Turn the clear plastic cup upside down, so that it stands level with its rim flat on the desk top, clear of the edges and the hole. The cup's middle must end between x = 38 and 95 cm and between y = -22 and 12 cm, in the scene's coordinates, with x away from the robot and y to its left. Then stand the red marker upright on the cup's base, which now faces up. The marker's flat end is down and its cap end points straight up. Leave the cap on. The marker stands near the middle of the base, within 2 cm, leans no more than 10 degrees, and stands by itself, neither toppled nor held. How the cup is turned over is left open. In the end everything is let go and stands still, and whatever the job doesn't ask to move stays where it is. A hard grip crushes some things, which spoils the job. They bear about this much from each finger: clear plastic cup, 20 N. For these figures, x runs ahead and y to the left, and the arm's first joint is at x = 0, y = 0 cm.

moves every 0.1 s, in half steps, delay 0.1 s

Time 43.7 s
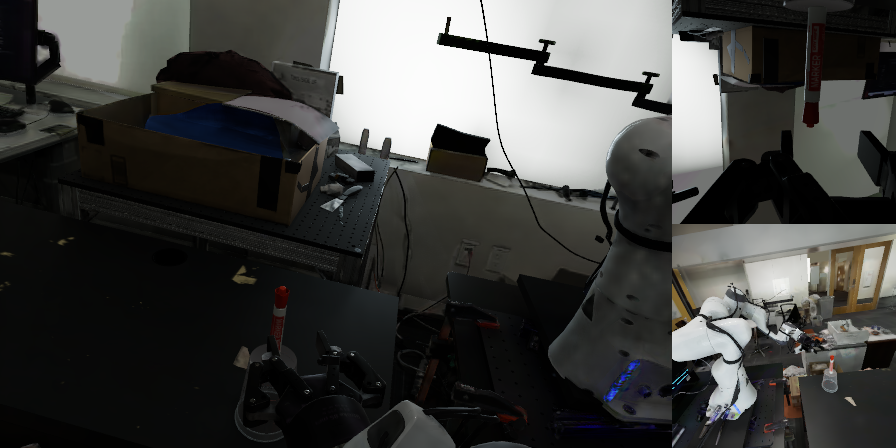C526 R502585350472509595404502471053e618510297

done
